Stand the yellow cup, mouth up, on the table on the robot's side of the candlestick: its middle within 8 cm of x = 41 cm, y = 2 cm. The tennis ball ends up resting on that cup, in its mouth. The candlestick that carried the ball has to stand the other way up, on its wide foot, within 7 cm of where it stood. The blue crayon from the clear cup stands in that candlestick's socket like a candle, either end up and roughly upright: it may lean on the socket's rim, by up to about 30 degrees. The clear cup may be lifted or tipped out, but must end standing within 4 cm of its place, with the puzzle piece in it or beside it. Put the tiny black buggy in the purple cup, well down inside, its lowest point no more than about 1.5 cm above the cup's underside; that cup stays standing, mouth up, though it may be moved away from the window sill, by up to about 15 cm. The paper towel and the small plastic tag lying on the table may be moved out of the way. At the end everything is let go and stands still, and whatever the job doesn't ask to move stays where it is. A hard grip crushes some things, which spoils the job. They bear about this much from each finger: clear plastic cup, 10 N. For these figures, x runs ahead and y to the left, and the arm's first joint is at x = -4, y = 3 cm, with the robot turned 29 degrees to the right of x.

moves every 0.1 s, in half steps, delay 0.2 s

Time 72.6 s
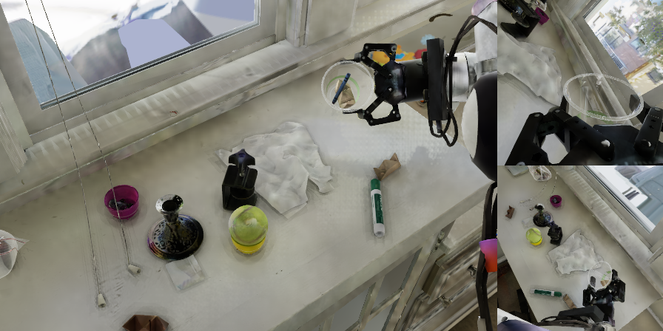C548 R544662445403521510491425565088e582585340

R501500478523494492500
R501500478513496493500
R501500478471506498500
R501500478435514503500
R501498478407520504500
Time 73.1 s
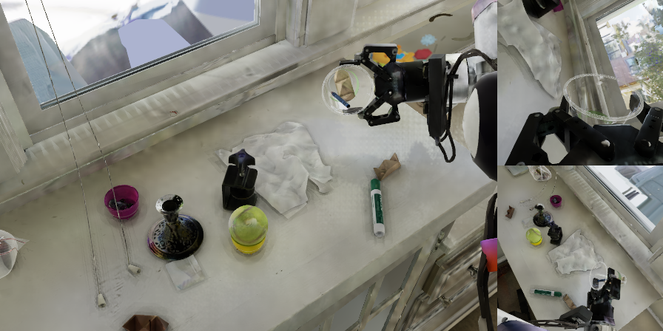C548 R544662444403521510486412546088e582585340

R500498479397524506500
R500498479391524507500
R500498479390524506500
R501498478389524508500
R501498478389524508500
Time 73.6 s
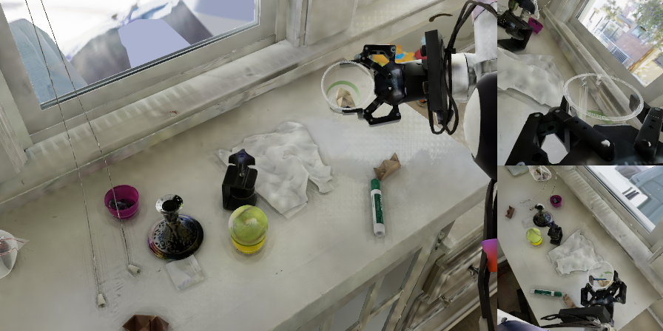C548 R544662444403521510498448585088e582585340

R502500476419504502500
R504502472451482498500
R505502473475464496500
R509508480484454496500
R509516487488448496500
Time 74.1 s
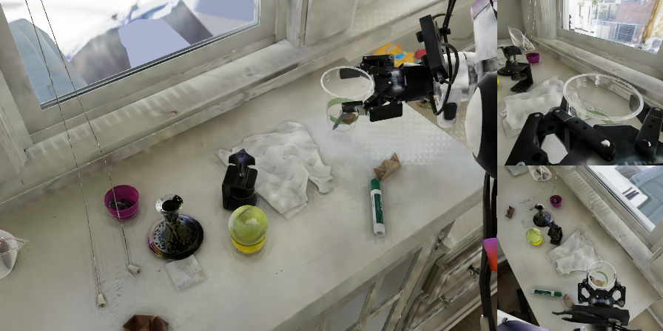C548 R543662442402521505504495600088e583586341

R508522489491446495500
R507526490492444493500
R509526491492444493500
R509524491493444492500
R512522491493442492500
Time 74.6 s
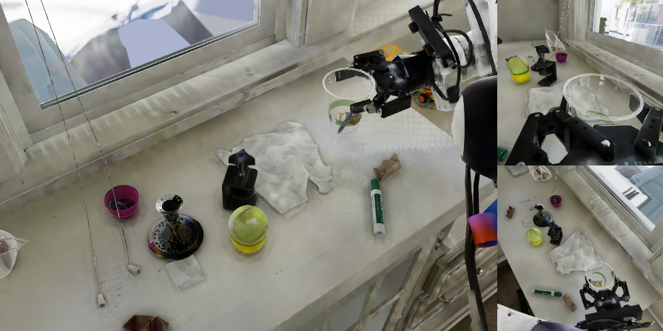C548 R544662440405520477476496597088e586597351

R513526493493456492500
R512530495493470492500
R512532495494482490500
R509528491496488491500
R507526490495492493500
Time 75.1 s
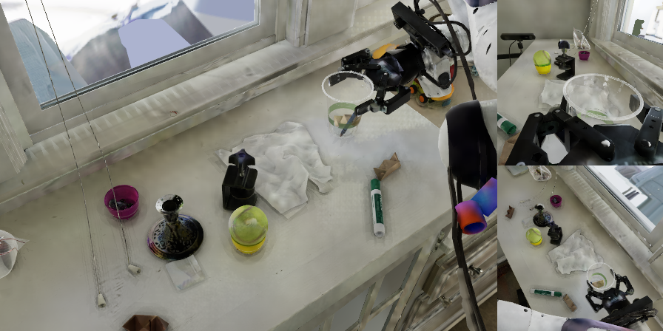C548 R545665440413520455454497589088e589613361

R504526488495492493500
R504534488495494493500
R502542488495494493500
R516540495497494494500
R528534504497494494500
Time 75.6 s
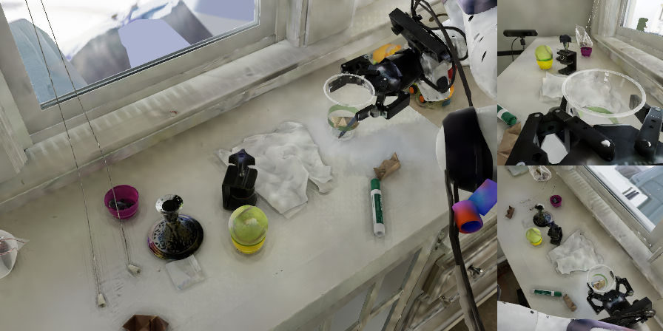C548 R545669440414520454452498588088e590617363

R554526518498498495500
R573518528498504495500
R589500525496516495500
R593486521494526494500
R570480513493526496500
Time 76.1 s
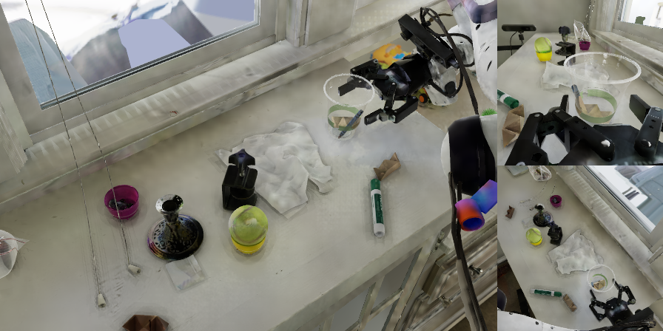C548 R553674443413522457455497589088e594622365

R537460507490528481500
R504446500486528467500
R483432493484528455500
R477424483483528448500
R478432474482530445500
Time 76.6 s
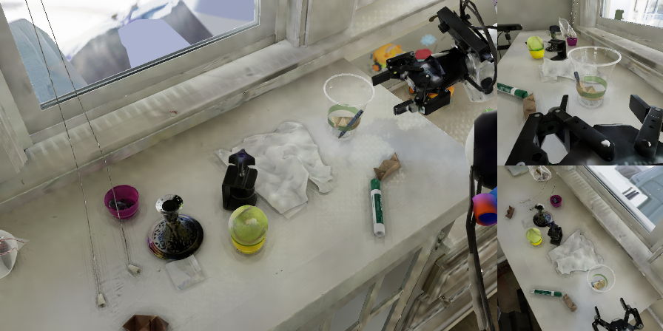C548 R566670448408526470469501595088e598617361

R481440467482532445500
R482456461481532447500
R482468458482532449500
R478482456482532449500
R476490455482532449500
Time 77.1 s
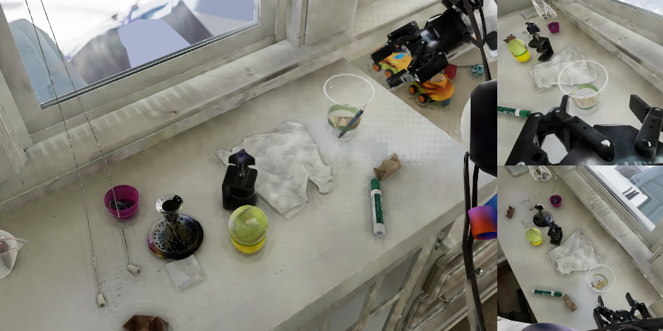C548 R563657450417553481487515598088e588596351

R476496453484532450500
R474500452484532450500
R476500453485532451500
R476502451485532451500
R480502453486530454500
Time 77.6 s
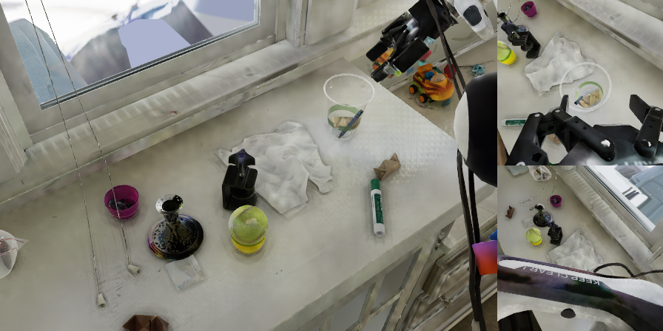C548 R557655447435575489511523597088e579584339

R485502456488526459500
R490502460489524465500
R495502463490522467500
R497502467491520470500
R496502469493520471500
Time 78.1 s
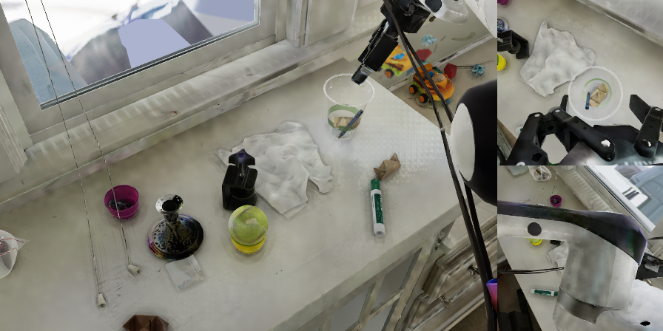C548 R552655443456589491531524592088e574579330

R497502471494518474500
R501502473496512482500
R506502476497508489500
R511502479498506495500
R515500481498506495500
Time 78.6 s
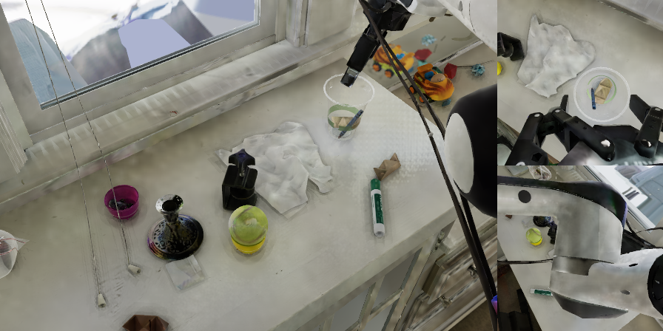C548 R549655441468594491542522588088e572578328

R513500480
R511500479
R506500480
R503500486
R500500491
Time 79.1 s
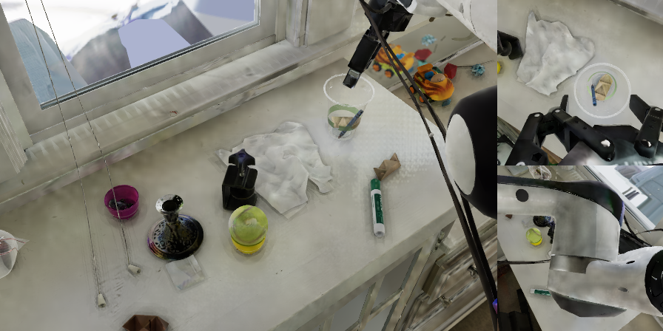C548 R551655440470595491544522587088e572577327

hold
hold
hold
R500500504
R500500504
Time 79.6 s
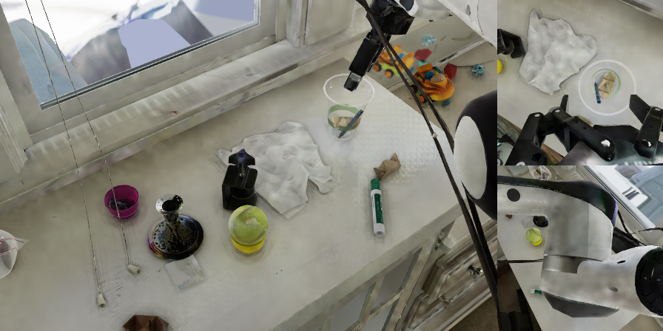C548 R551655438470595491545522587088e573576325

R500500504
R500500504
R500500504
R500500504
R500500504
R502502505497506489460
R503504506496512478460
R502506508492518468460
R500508509490520463460
R499510511490522460460
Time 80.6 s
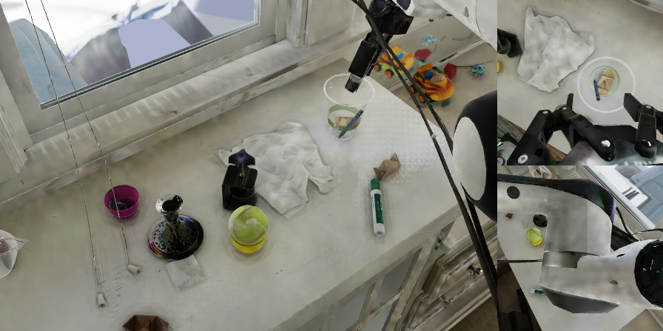C548 R552655438475597491549520585070e572576325

R504512509488522459464
R507510508486524458473
R508508507486524458483
R510506507486524458493
R508506507486524458500
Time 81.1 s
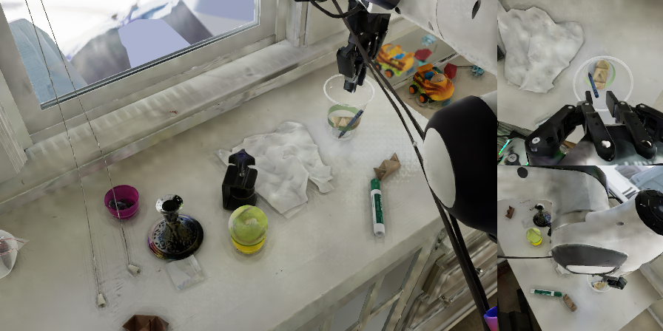C548 R551657439497599489564510576023e566579327

R509528505489516469500
R510544503493510480500
R510546499492504489500
R514542496495502493500
R512538495
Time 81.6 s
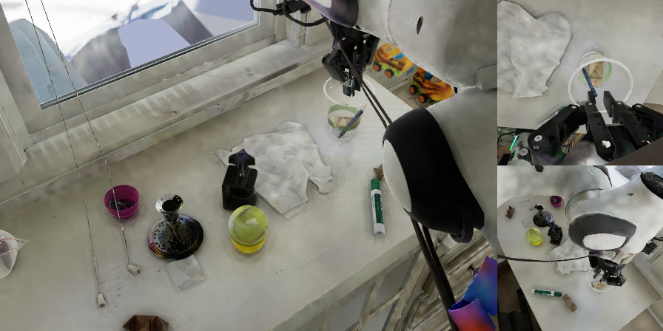C548 R552661440514598484573501568020e560584332

R510536494
R507534492
R507530490
R507528490
R508526489
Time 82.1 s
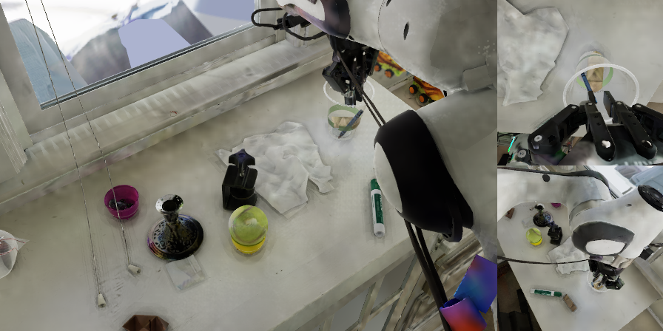C548 R553667439516597482573500568020e559586334

R509524487
R509522484
R506516485
R505510487
R502504488
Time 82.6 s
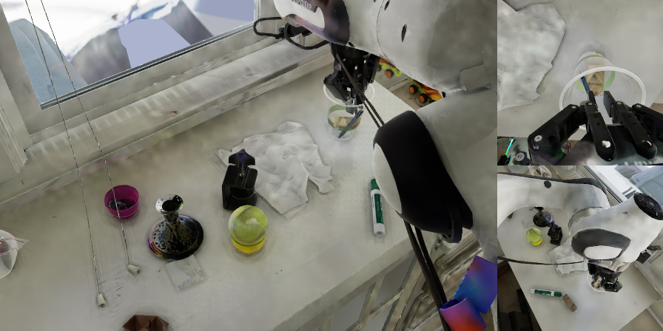C548 R554671439517597482574500568020e558586333

R501502489
R501502489
R501502489
R501502489
R502500492
R501500494
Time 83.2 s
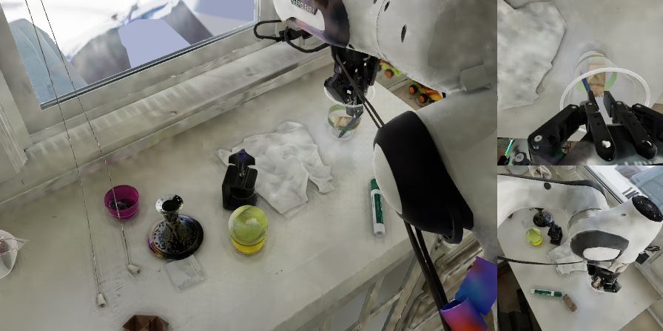C548 R555672438517597482574500568020e558585333

hold
hold
hold
hold
hold
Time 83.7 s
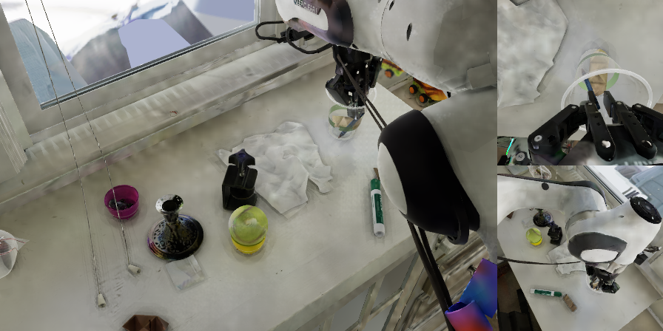C548 R555672437516597482574500568020e559584332

R499500502500500500480
R501500503500500500480
R501500503500500500483
R501500503500500500491
R501502503500500500492
R501502503500500500492
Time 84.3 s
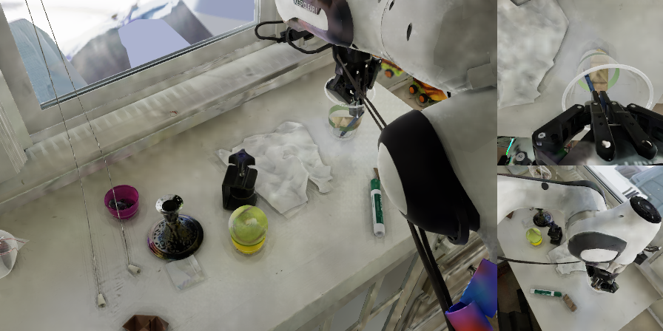C548 R555671437516597482574500568008e559584332

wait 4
R501486503
R501470503
R501438503500486500492
R503408499500476500493
R501382494497464501493
R499368488495460502493
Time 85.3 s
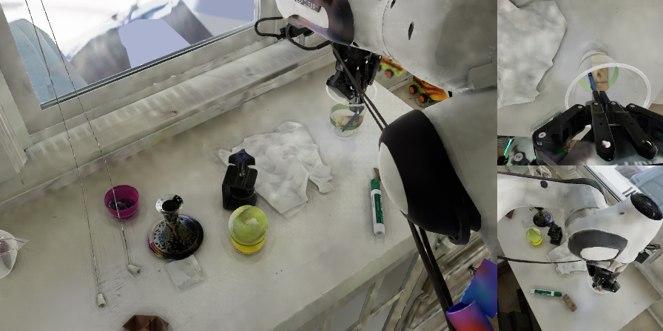C548 R555669438517597484572499570007e559584332

R496364486495456502493
R494368486496456500493
R493406487494468499493
R495444488494480499493
R497476489494490499493
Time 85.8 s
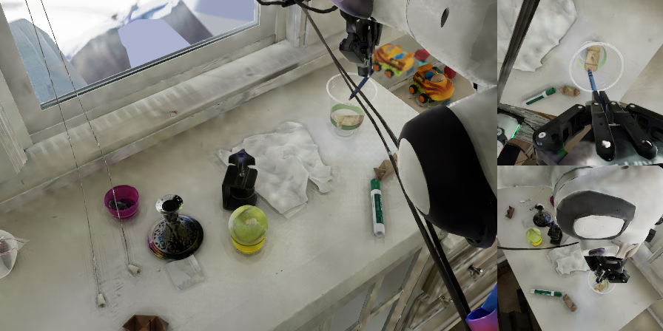C548 R556647439520597489553499585007e562581329

R499492490494494499493
R499494490492496498493
R499494490494496499493
R499494493
R501494498
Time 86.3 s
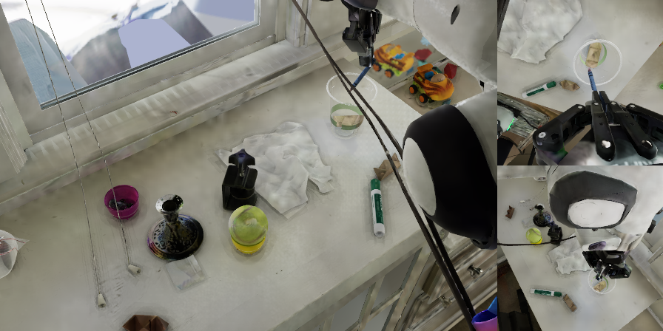C548 R555643438520597489548500588007e563580328

hold
hold
hold
R499502502
R499504502
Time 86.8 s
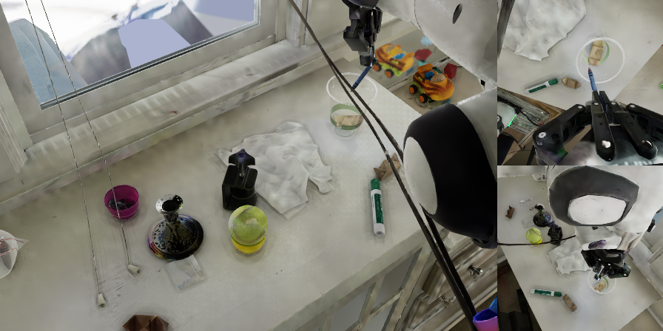C548 R555642437520597488547501588007e563580328

hold
hold
hold
hold
hold
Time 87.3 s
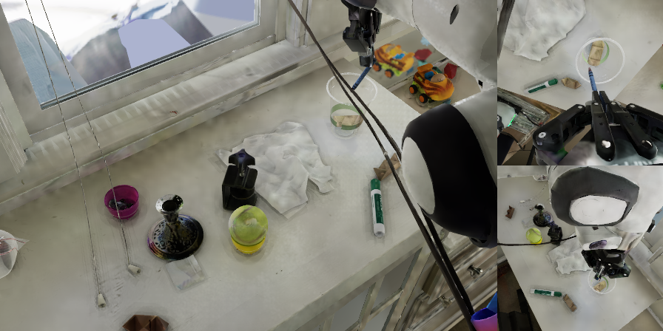C548 R555642437521597488547501588007e563580328

R477492483504490497493
R453488465507482495493
R430482449510472494493
R438486451508478498494
R437488443509476500494
R442490439511476501494
R436490434513472500494
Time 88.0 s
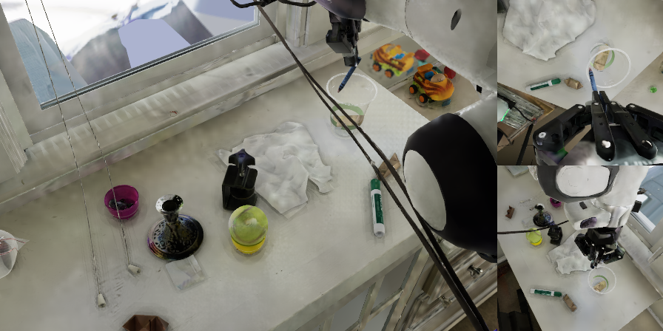C548 R547639433527596493536497593006e562578324

R447496442511478501494
R443496437511478501494
R441498436511476501494
R432496432513472500494
R447500442511480501494
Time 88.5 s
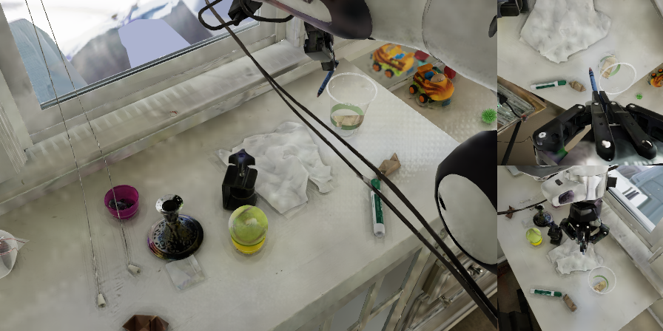C548 R536635426530595502521491597006e565574315

R445500438511478501494
R443500437511476501494
R435500435513472500494
R448504445510478503494
R445506441511478501494
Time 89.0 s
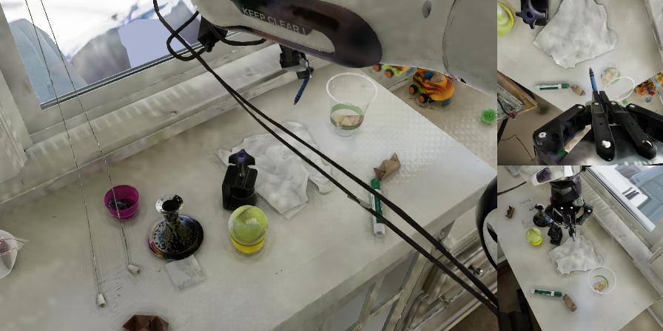C548 R524632417532594512504486599006e568571309

R443506442511476501494
R434508437512472499494
R449510447511478501494
R471512462492444493494
R494514478475410482494
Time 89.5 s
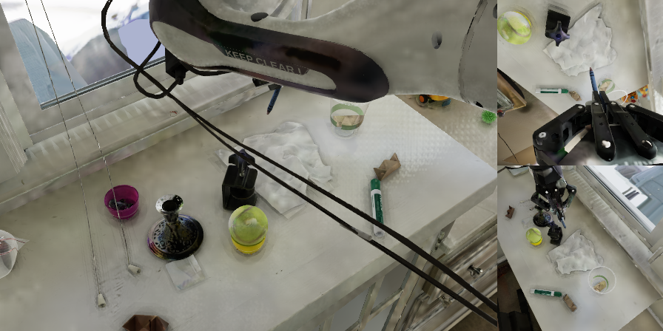C548 R512631408532592522488481597006e570569304

R481514472480412482494
R459514458491428486494
R435514440502444492494
R447514446505462496494
R445518446506468497494
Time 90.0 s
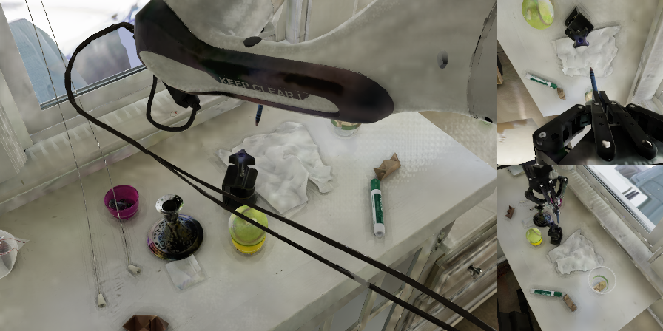C548 R506631404532591527449492585006e571568302

R445520446508468498494
R436522443508464498494
R451520451507472499494
R451522448507472499494
R448524449507470499494
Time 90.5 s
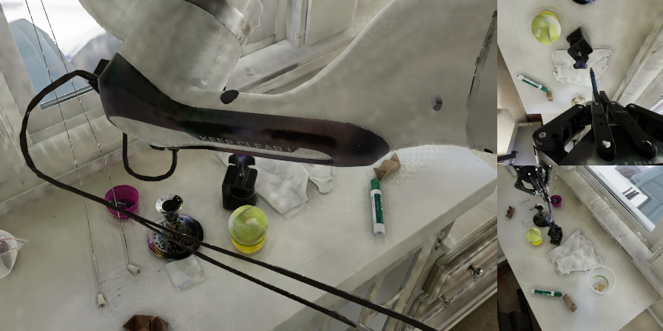C548 R494631395530588537433491573006e571568299

R438528442508466498494
R453524452505472498494
R451526451506472497494
R453526456505472498494
R452528458507472499494
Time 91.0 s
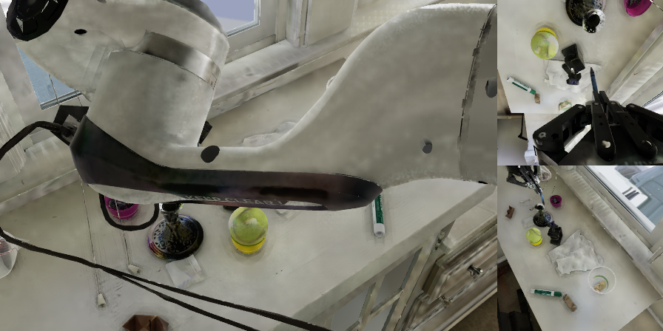C548 R483634387526585546422491562006e570568297

R454528459505474498494
R468526467505480498494
R477530476503484499494
R483536484502488501494
R489538487500490500494
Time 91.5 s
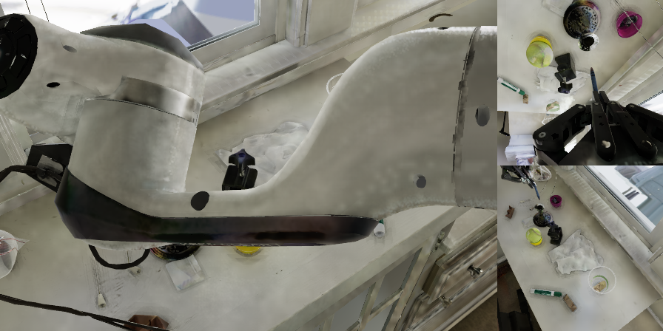C548 R474635380522583552415490551006e569568296

R491538488500490500494
R489536487502490501494
R489536487501490503494
R490536485501492503494
R491532486501494503494
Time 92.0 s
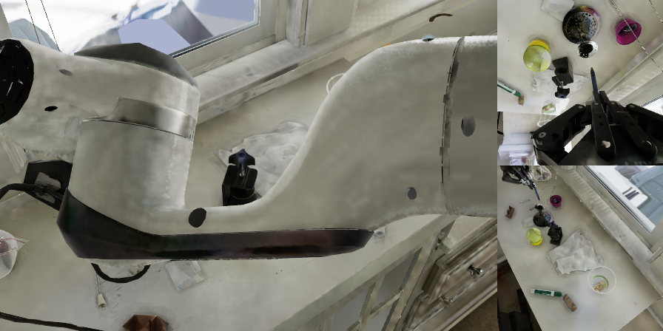C548 R472639379520582553412491547006e569568296

R493526487
R495522488
R497520489
R496518491
R499516493
